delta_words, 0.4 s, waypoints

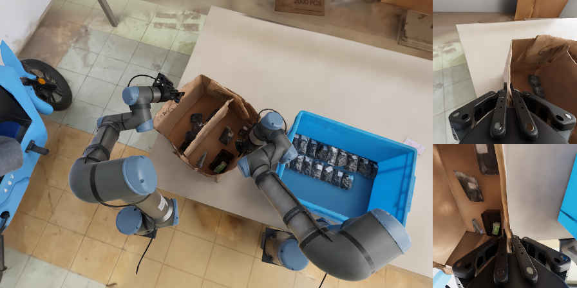R 114 1095 269, -31 93 -21, 82 15 -56, 7. L -184 1070 593, 58 70 43, 68 -13 -72, 7. Camera 1248, -1 96 29, 100 1 0

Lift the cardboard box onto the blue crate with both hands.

R up 171 away 1 tipaway 0 close 7 L up 172 away 1 tipaway 1 close 7
